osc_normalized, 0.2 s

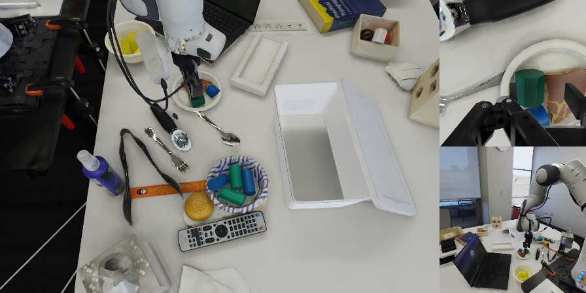R 487 -56 65, -3 0 -100, -32 95 1, 56. Camera 537 -553 689, 3 45 -89, 100 -6 0

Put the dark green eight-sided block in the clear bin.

[0.001, -0.004, -0.042, 0.000, 0.004, -0.001, -0.28]
